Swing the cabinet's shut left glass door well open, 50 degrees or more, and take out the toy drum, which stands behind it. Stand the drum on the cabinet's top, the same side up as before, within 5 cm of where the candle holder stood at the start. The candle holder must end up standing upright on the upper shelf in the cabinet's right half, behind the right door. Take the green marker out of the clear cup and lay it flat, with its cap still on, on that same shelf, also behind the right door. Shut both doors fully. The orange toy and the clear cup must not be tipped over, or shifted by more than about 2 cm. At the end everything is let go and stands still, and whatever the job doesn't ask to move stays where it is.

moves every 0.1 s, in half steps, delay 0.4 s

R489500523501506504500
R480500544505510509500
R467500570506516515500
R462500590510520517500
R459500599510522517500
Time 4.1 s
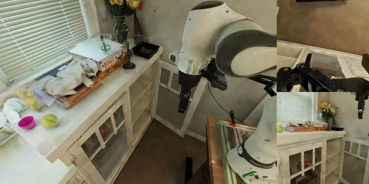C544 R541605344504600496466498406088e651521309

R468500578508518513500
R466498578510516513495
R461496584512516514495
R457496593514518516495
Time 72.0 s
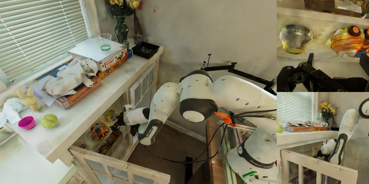C544 R450709392433568529462502407082e551589344

R479534503502500502500
R482534500
R488532496
R493530495
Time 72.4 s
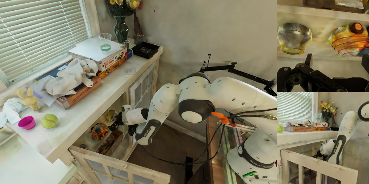C544 R447710394432567529461500408088e551593346

R495528493
R497526494
R497524492
R499522492
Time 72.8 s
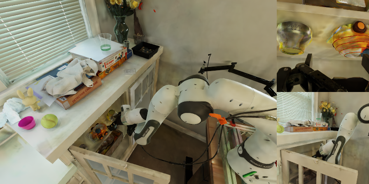C544 R445711395431566529461500408088e551596346

R499516494
R498508498
hold
R498496500
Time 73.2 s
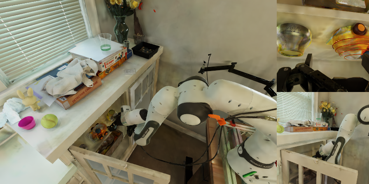C544 R445713394431566529461500408088e551598346

R500494500
R502496498
R502496498
R502498498
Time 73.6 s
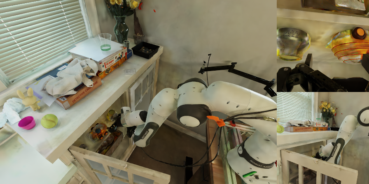C544 R444715394431566529461500408088e551600346

R502498498
R502498498
R502498498
R502498498
R504498501
R504498501
R504498501
R514496516500504500500
R522496533500506500500
R533494559500510500500
R538494576500512500500
R535492573498512502500
R525492568498512502500
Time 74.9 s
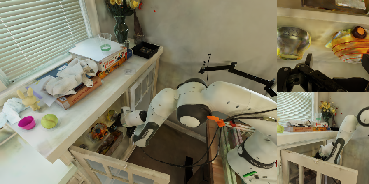C544 R445715395431566530460500408088e551600346

R513494556498510502500
R504496547498508502500
R497498542496506501500
R493500537496506501500
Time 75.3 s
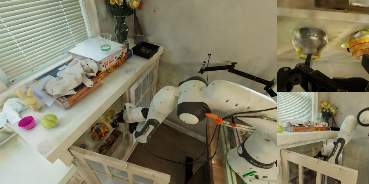C544 R449714405433566534456502410088e553600349

R492504527496504499500
R491506523
R489508521496504501500
R487510522
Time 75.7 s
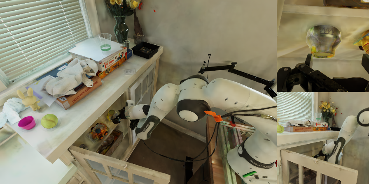C544 R451713412434565537453502412088e554600352

R487510524
R489512525496504501500
R489514521
R490514515
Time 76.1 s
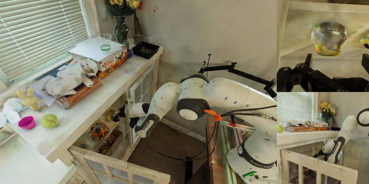C544 R451712415434565538452502413088e554600353

R489514511
R489514507
R491514505
R491514505
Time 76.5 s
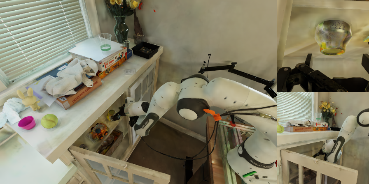C544 R451712417435565539451502413088e555601354

R491514505
R491510505
R494508503
R496504501
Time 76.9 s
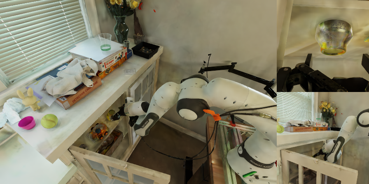C544 R451712418435565539450502413088e555601354

hold
hold
hold
hold
